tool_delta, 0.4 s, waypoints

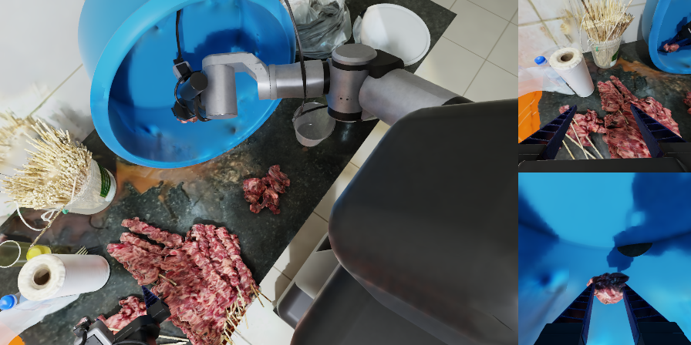R -211 785 414, -48 82 31, 79 26 55, 48. L -290 667 -90, -51 58 63, 80 4 60, 103. Camera 874, -1 96 28, 100 1 0

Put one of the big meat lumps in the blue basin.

R507498506500501500473
